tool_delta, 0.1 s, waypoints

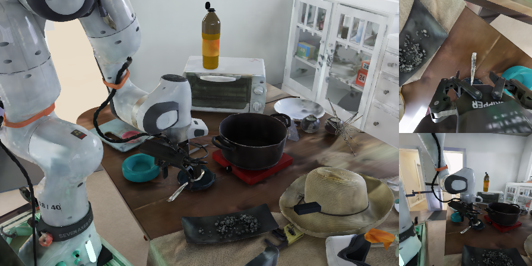R -66 697 896, 0 100 -1, -87 0 49, 89. Camera 763, 0 50 86, 100 0 0

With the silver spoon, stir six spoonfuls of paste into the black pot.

R490500433500500502500
